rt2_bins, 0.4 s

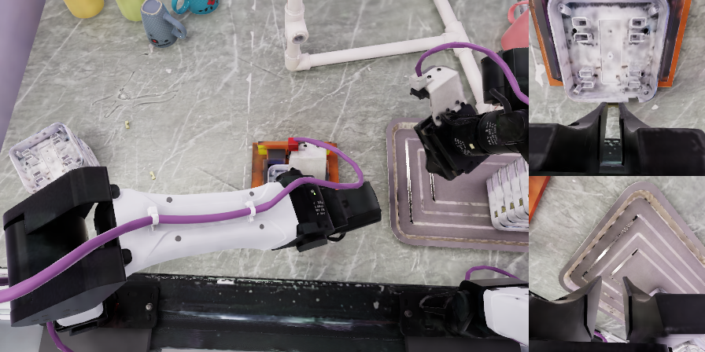R 248 -265 102, 32 24 -92, 64 -77 2, 30. L 149 -35 39, 42 0 -91, 2 -100 1, 16. Camera -2 7 706, 34 3 -94, 3 -100 -2

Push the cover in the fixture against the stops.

0 128 128 128 128 128 128 165 128 128 127 128 128 128 228
